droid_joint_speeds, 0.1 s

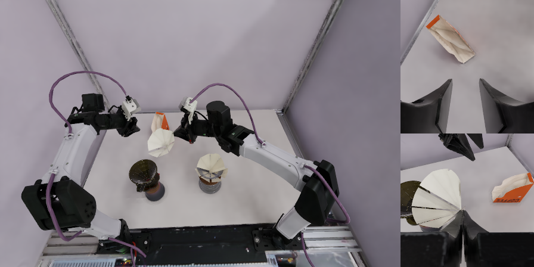R joints 42 94 83 -2 -30 -5, 309 93 313, 28 94 -18, 96 -29 -2, 0. L joints 7 89 87 -46 39 55, 403 279 259, 61 -56 -56, -78 -56 -29, 39. Camera -118 1 808, 65 0 -76, -2 -100 -1

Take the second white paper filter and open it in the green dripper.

[0.43, -0.01, 0.10, -0.20, 0.58, 0.71, 1.00, 0.34, -0.07, -0.20, 0.34, 0.04, -0.55, 0.53]
